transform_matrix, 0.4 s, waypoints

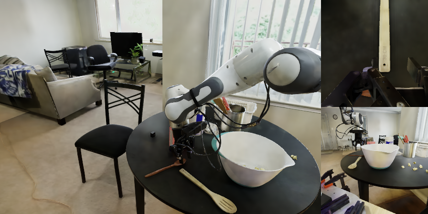R 582 196 96, -25 -12 -96, -38 92 -2, 50. Camera -93 513 701, 87 -25 -42, -28 -96 0
matrix: -0.889 -0.383 -0.251 0.582 -0.363 0.923 -0.123 0.196 0.279 -0.018 -0.960 0.096; gripper: 0.050

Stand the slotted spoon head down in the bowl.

matrix: -0.885 -0.389 -0.255 0.560 -0.374 0.921 -0.107 0.182 0.277 0.001 -0.961 0.016
